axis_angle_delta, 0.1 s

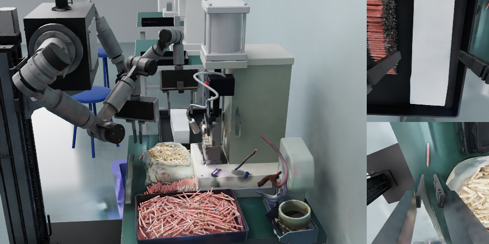R 225 32 88, 2 6 -100, 95 -32 0, 15. L 399 219 123, 1 -25 -97, -100 -6 0, 86. Camera 272 -1525 841, 7 91 -40, 100 -8 0

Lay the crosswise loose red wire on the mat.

right position: -0.1 -5.6 1.8; rotation: -0.18 -0.02 0.98 6.0; gripper: 1.4
left position: 0.6 -1.7 1.2; rotation: -0.03 0.02 1.00 9.9; gripper: 7.4
